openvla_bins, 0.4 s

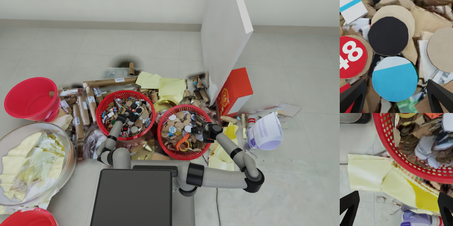R 237 151 1170, -2 47 88, 0 -88 47, 89. L -293 20 1483, 29 -2 96, 84 48 -25, 66. Camera 1504, 2 -48 -88

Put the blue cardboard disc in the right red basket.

128 128 128 128 128 128 253 129 129 133 128 128 128 187
